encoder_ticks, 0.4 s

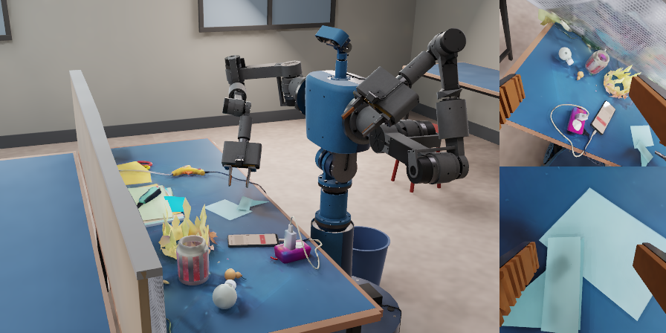R joints -9 54 -107 71 49 13, 349 -73 90, 32 54 -78, 88 -48 2, 55. L joints -92 -2 -113 74 -126 123, 226 490 447, 80 1 -60, 31 -86 41, 68. Camera 950 1675 828, -32 -88 -34, -94 35 0
1940,2663,827,2860,2604,2201,55,1003,2029,768,2895,612,3449,68

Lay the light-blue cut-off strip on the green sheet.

1935,2640,769,2842,2598,2234,55,1003,2029,768,2895,612,3449,68
